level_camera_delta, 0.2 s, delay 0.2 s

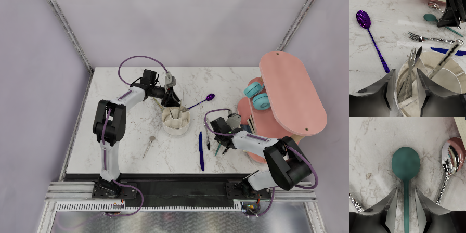R 249 938 410, 27 78 57, 89 2 -45, 28. L 12 820 557, 95 30 -4, 2 -19 -98, 30. Camera 956, -1 87 50, 100 1 0

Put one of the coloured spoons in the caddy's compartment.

R499503498498500500472 L501501498499501499501
